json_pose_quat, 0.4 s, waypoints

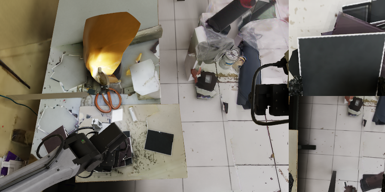R 271 -348 305, 46 3 -89, 1 -100 -2, 94. L 198 107 45, 19 2 -98, -14 -99 -5, 77. Camera 74 -30 799, 40 -2 -92, -4 -100 0
{"right": {"position": [0.271, -0.348, 0.305], "rotation": [0.013, -0.972, -0.001, -0.234], "gripper": 0.094}, "left": {"position": [0.198, 0.107, 0.045], "rotation": [0.017, -0.993, 0.071, -0.092], "gripper": 0.077}}

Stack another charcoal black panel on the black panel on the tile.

{"left": {"position": [0.216, 0.024, 0.083], "rotation": [-0.004, -0.995, -0.014, -0.100], "gripper": 0.066}}
